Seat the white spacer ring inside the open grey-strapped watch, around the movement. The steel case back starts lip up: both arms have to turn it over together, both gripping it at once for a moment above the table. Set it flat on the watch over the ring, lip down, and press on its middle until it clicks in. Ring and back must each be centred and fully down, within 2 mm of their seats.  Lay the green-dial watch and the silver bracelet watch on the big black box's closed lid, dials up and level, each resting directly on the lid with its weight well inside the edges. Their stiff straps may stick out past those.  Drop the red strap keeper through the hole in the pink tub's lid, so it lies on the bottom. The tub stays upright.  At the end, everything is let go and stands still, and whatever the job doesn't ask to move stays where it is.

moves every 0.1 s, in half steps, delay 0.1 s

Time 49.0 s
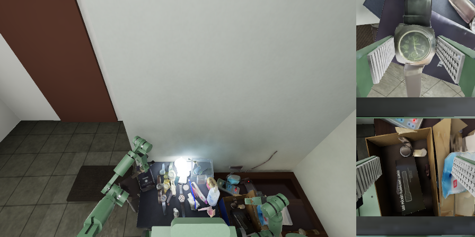C545 R627786343501596529600499499086e634772295 L440793404500600499570499429053e412728340

hold
hold
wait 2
L500510500
L500520500
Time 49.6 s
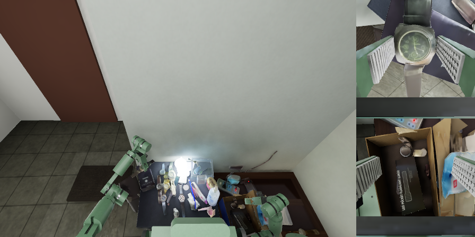C545 R627786343501596529600499499086e634772295 L440793405501600500570500429053e411728340

L500520500
L500516500
L499512498
L499510498
